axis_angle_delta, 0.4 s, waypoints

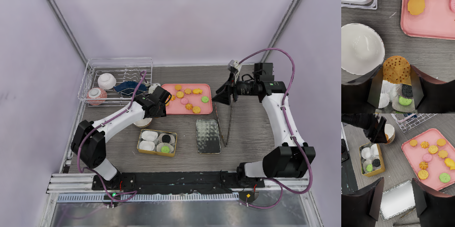R 306 -176 282, 33 88 -36, 88 -42 -22, 50. L 314 100 124, 58 2 -81, 6 -100 2, 47. Camera -169 15 944, 50 1 -86, -1 -100 -2

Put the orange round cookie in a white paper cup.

right position: 0.0 0.0 0.0; rotation: 0.43 0.89 -0.18 0.1; gripper: 4.9
left position: -13.0 4.8 -1.7; rotation: 0.16 0.17 -0.97 12.5; gripper: 3.5
